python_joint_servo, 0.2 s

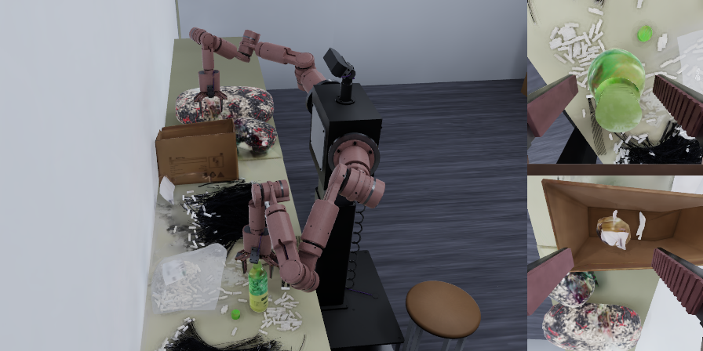R joints -11 35 51 -77 81 124 -62, 427 -435 325, 0 0 -100, 100 9 0, 81. L joints -113 -51 127 -141 -58 113 -153, 299 397 153, -1 0 -100, 94 -34 -1, 80. Camera 401 1561 1343, -8 -82 -56, -99 10 0
right.servo_j([-0.196, 0.617, 0.889, -1.352, 1.415, 2.161, -1.087])
right.gripper.move(0.081)
left.servo_j([-1.974, -0.882, 2.222, -2.461, -1.008, 1.967, -2.662])
left.gripper.move(0.080)

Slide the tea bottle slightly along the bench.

left.servo_j([-2.127, -0.886, 2.137, -2.465, -1.212, 2.069, -2.729])
left.gripper.move(0.081)
